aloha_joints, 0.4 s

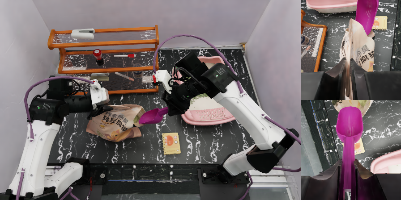R joints 41 84 99 -77 -28 -24, 180 -58 280, 2 61 -79, 96 -24 -16, 20. L joints -7 57 71 -63 53 55, 192 162 284, 28 -85 -45, -96 -21 -20, 8. Camera -166 10 934, 51 1 -86, 0 -100 -1
[-0.130, 0.987, 1.230, -1.099, 0.933, 0.962, 0.09, 0.724, 1.474, 1.730, -1.339, -0.485, -0.413, 0.24]

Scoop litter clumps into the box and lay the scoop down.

[-0.130, 0.997, 1.238, -1.119, 0.939, 0.964, 0.00, 0.744, 1.552, 1.815, -1.358, -0.474, -0.391, 0.00]
